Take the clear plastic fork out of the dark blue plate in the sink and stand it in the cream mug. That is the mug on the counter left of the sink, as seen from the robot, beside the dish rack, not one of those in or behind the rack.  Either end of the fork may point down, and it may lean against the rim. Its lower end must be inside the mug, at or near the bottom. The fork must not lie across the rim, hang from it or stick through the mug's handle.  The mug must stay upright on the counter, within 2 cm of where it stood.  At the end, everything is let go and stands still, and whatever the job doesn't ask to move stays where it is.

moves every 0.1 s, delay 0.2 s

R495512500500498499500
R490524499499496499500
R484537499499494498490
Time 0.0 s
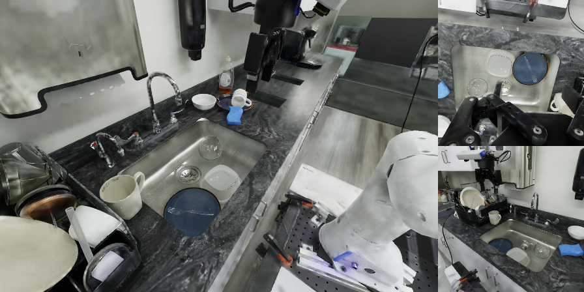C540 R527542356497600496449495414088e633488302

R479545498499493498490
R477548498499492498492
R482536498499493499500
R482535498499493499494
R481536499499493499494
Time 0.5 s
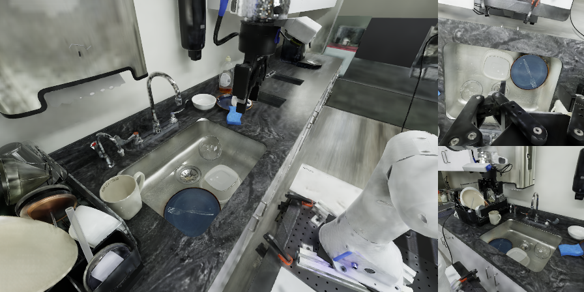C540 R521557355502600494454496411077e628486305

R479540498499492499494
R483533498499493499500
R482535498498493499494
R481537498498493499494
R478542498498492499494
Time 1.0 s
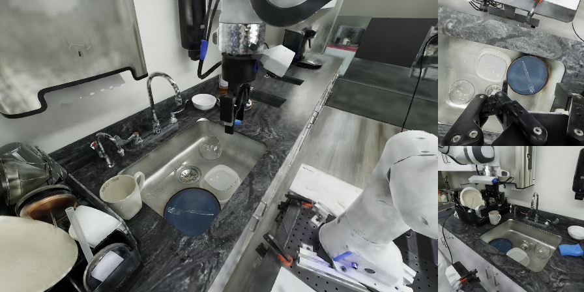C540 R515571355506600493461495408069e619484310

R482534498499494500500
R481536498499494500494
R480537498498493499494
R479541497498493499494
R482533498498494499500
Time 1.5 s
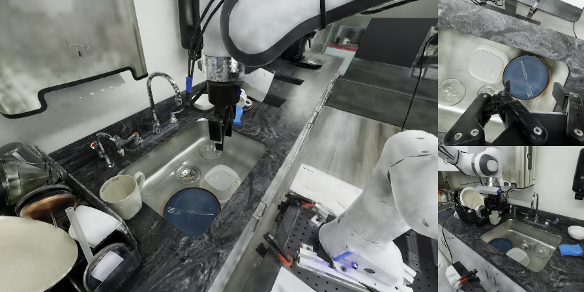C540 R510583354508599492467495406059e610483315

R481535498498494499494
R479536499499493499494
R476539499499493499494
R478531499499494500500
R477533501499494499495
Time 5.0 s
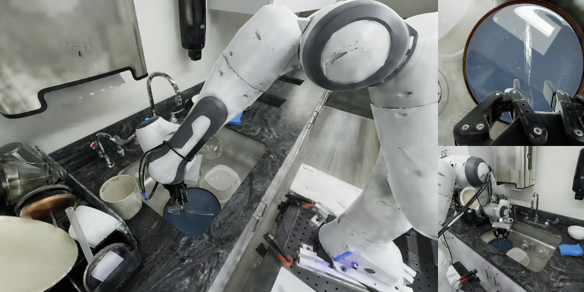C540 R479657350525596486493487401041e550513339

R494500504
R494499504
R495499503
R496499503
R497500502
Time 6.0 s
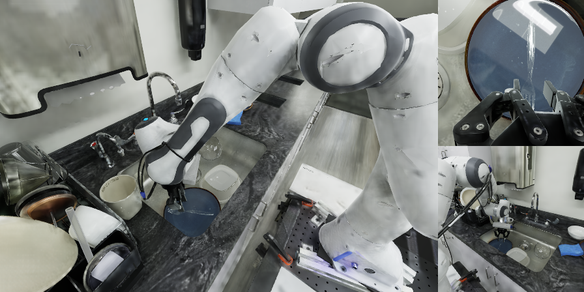C540 R478657351523596487495488401041e549515339

R501504499
R502506498
R504511496500500499493
R505514495500500499493
R505512495500500500495
R504512497
R503510498
R504509499
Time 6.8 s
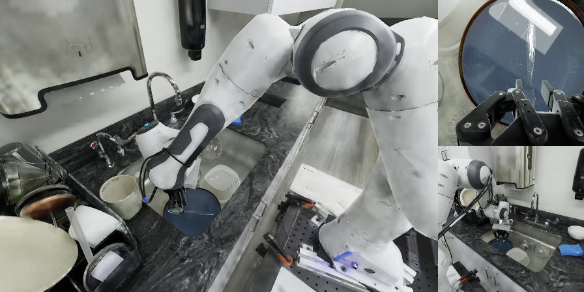C540 R478661350524596487496487401034e548516340

R504506499
R503506499
R503507499
R503506500
R503506500
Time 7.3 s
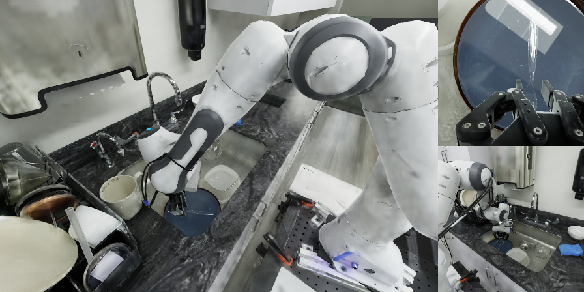C540 R479664350523596487496487401035e547518340

R502504500
R502503500
R502502500
R502502500
R502502500501501499465
R502502500501501499465
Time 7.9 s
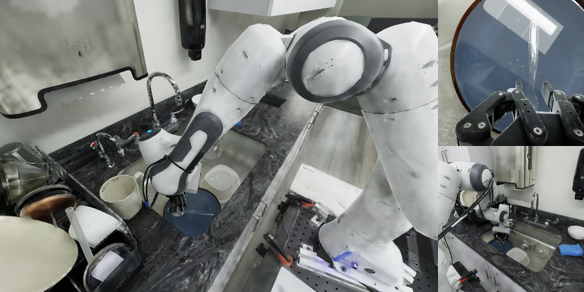C540 R479666350523596487496487401034e546518340

R502502500500501499467
R502502499500501499477
R502502499500501499481
R502502499500501499481
R502502499500501499481
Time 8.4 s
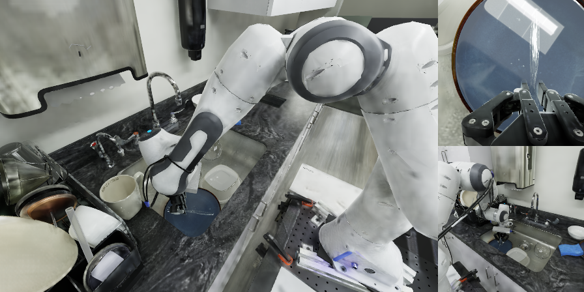C540 R479666350523596487496488401019e548516339

R502502499
R502502499
R502502499
R502502499
R502502499
R502502499
R502502499
R502502499
R502502499
R502502499
R502502499
R502502499
R505490498501502501490
R507479497502502503490
R512459496504503507490
R516438495505504510490
R518419495506504513490
R518430495505504510490
R518427494505504511490
R513426492506505513490
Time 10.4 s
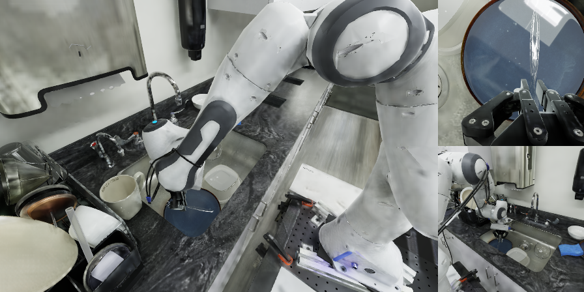C540 R479649350513599492495493400019e557506335

R507420492506505516490
R502413491507506518490
R500410492507506520490
R497410490507506522490
R495413489506505523490
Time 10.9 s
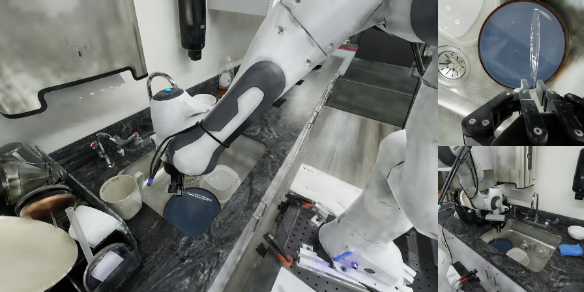C540 R476626349495600500491500400019e573493328

R491420487506505525490
R488426486505504526490
R486436484504503527490
R484443483503503527490
R482451482502502527490
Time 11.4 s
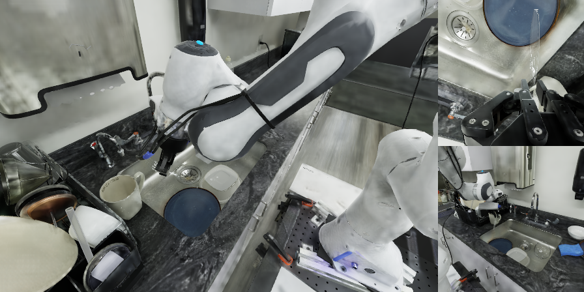C540 R465596345461592509487504401019e591485320

R480457481501501527490
R478462481501500527490
R477466481500500526490
R482474484500500521490
R487483490500500516490
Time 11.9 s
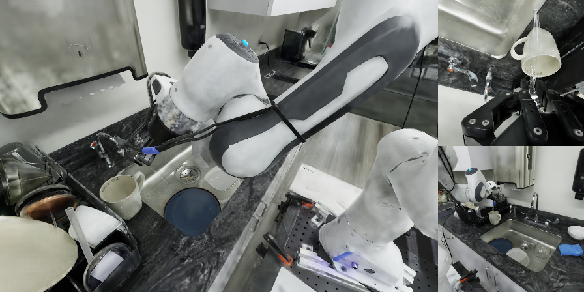C540 R455582338434574510486501401018e594485318

R491490497500501512490
R493492501500501509490
R496494503501500506490
R497494503501500505490
R496493503502500505490
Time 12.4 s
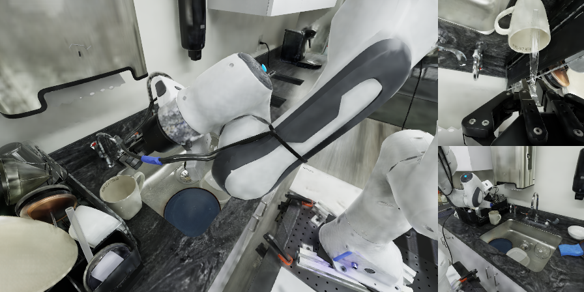C540 R450578333423563508487497401018e591485318

R496493502502500505490
R497494502502499505490
R497495503502499504490
R499496505502500503490
R500496505
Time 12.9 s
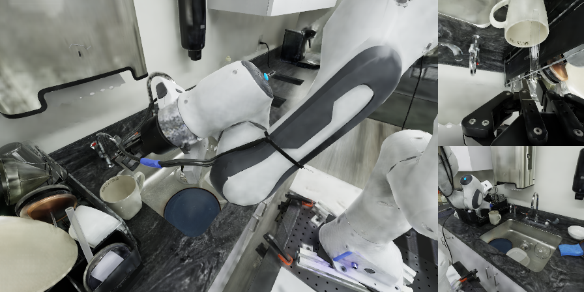C540 R448577332420559508487496401018e589486319

R500496505
R501495505
R501495505
R501496505
R501497504
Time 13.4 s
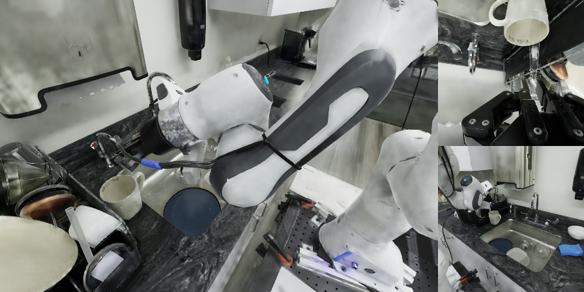C540 R448576333419558508487496401018e588486319

R501498502
R501498501
hold
hold
hold
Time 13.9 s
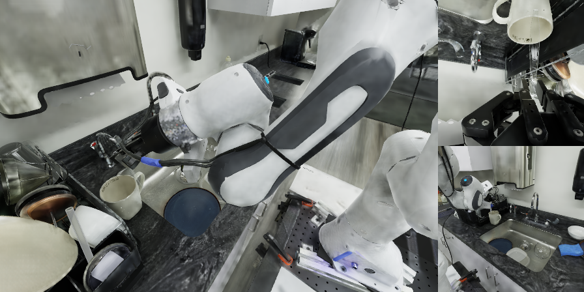C540 R448576334419558509487497401018e588486319

hold
hold
hold
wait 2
R502501500
R502502500
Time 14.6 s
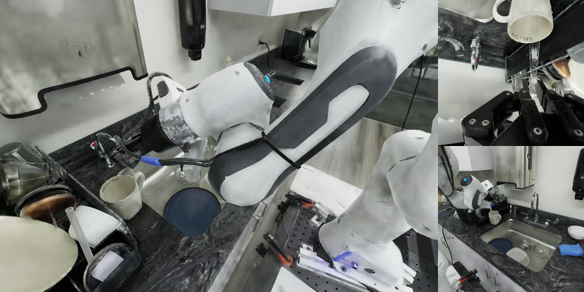C540 R448576334419557509487498401018e589486319

R502502500
R502502500
R502502500
R501501500
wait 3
R493500500500499499490
R486501500501498499490
R472501500502497499490
R459501500503496498490
R452508499503496498490
R449516497503496498490
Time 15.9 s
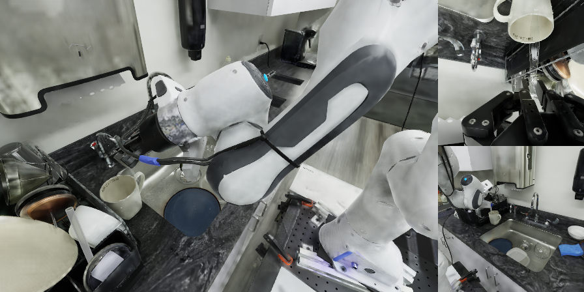C540 R445575334419558509489500401018e586487320

R460529497502497499490
R472538498
R482542500
R487541502
R489537502
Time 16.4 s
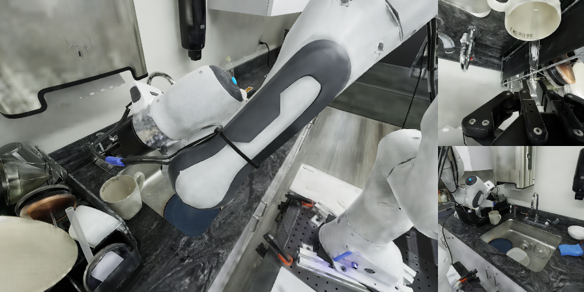C540 R437583333421561508491501400018e577490322

R489534501
R490524500502498502490
R490521499502498502490
R491519500502499502490
R491518500501499502490
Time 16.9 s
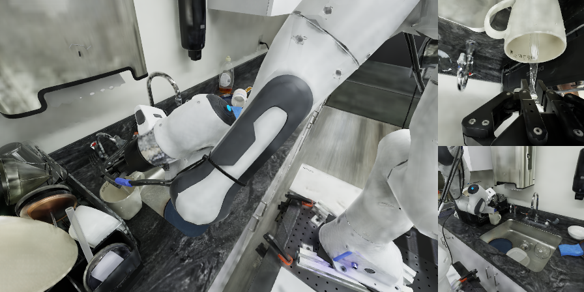C540 R437594333421561508491501400018e570494324

R491515500501499502490
R491514500501499503490
R491513500501499503490
R491513500501499502490
R491512500
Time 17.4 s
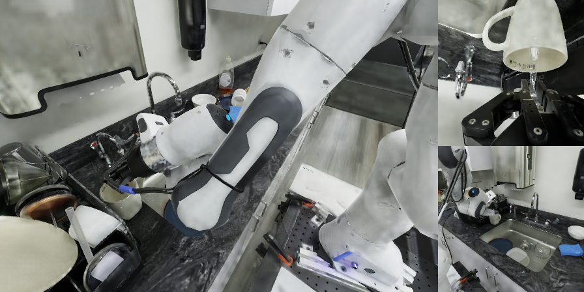C540 R437598334421561508491501400018e567496325

R491511500
R491510500501499503490
R491509500502499503490
R491509500501499503490
R491508500
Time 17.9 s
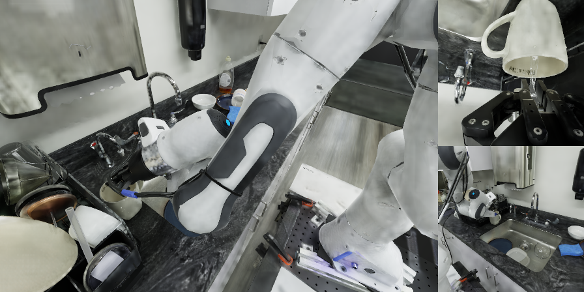C540 R437600334421561508491501400018e565497326

R491506500
R491505500
R491504501
R492504501
R493504501
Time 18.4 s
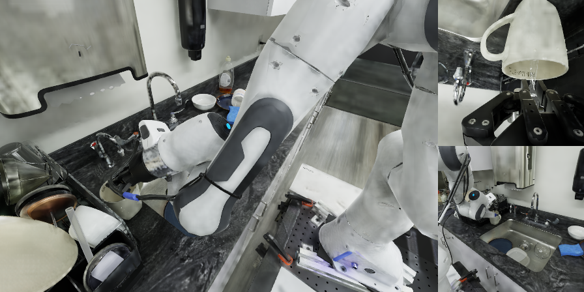C540 R437601333420560508491502400018e564498326

R495502501
R498500500
hold
R501498500
R502499500
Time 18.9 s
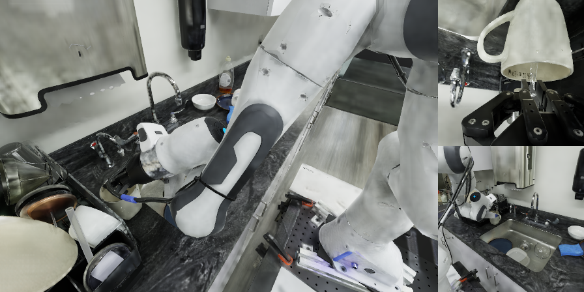C540 R435602334420559508492502400018e562499327

R502499500
R502499500
R502499500
R502499500
R502499500
R502499500
R502499500
R502499500
R502499499
R502499499
R502500499
R502500499
R503501499
R502501499
R502501499
R501500499500500499519
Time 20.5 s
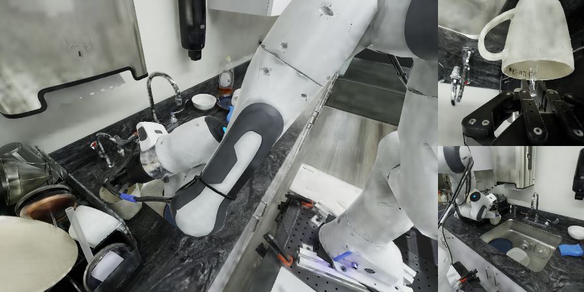C540 R435602334419559508492502400018e562499327

R500500500500500499519
R500500500500500499519
R500501500500500499512
hold
hold
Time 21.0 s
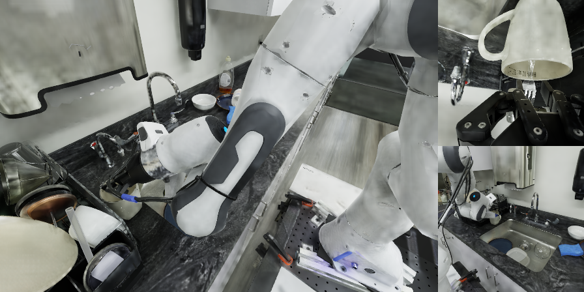C540 R435602334420559508492502400037e562499327

hold
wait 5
R503494500
R506489500
R512479499
R519472499
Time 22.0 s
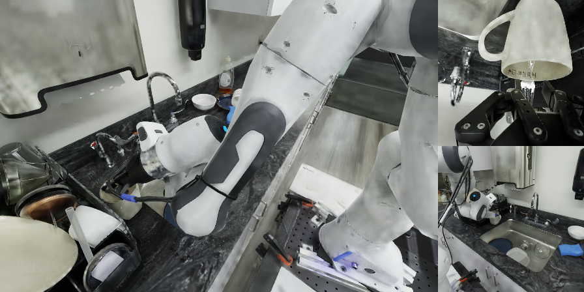C540 R435601333420559508492502400037e564498326

R525464499500502500500
R530460500
R535454501500503499500
R538450502500504499500
R537452503499504499500
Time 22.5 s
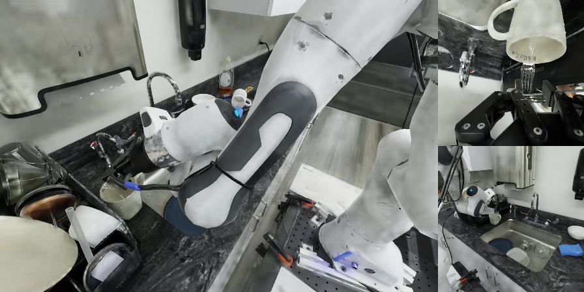C540 R442587334420559510491504401037e577491322

R535456503500503500500
R529467502
R523477503499503500500
R516487503498503499500
R510493502498503500500
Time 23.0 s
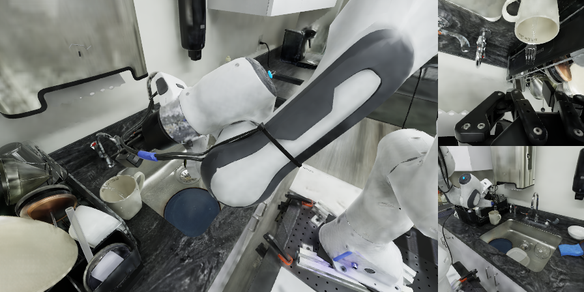C540 R451572335420559512489506401037e592485317

R505497501
R503500500
hold
hold
hold
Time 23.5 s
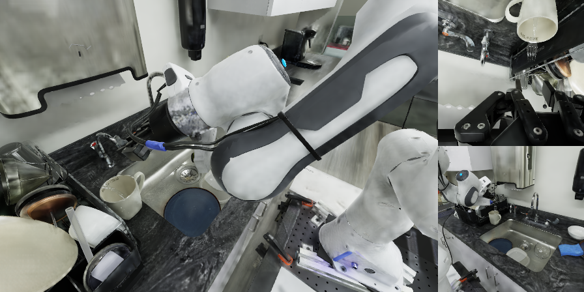C540 R454571336420559513487505401037e597484315

hold
hold
hold
hold
hold
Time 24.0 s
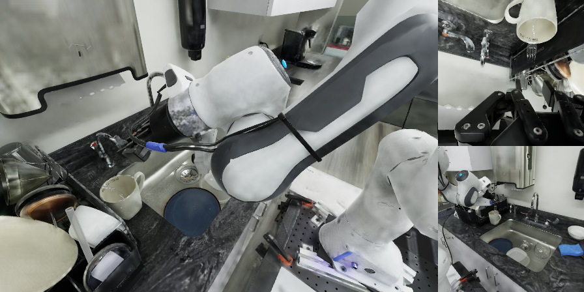C540 R454571335421559513487505401037e597484315

hold
hold
hold
hold
hold
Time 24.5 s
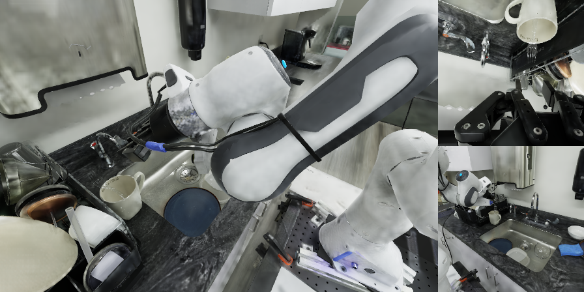C540 R454571335421559513487504401037e597484315

hold
hold
hold
hold
hold
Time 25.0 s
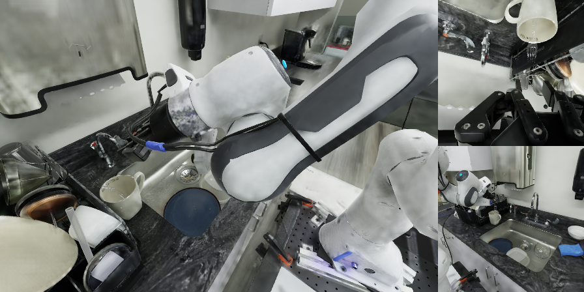C540 R454571336420559513486504401037e597484315

hold
hold
hold
hold
hold
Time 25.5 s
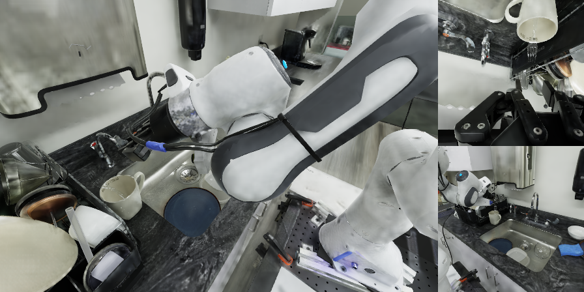C540 R454571336420559513486504401037e597484315

done
